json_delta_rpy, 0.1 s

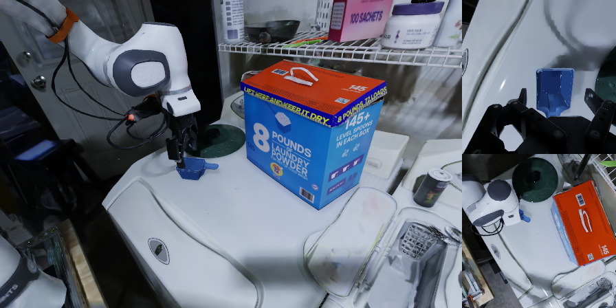R 457 32 63, -2 2 -100, 83 55 -1, 89. Camera 200 -471 436, 53 63 -56, 73 -68 -8

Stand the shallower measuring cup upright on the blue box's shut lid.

{"arm": {"position": {"x": 0.3, "y": 0.0, "z": -3.3}, "rotation": {"roll": 0.0, "pitch": 0.1, "yaw": -0.1}, "grip": 1.00}}
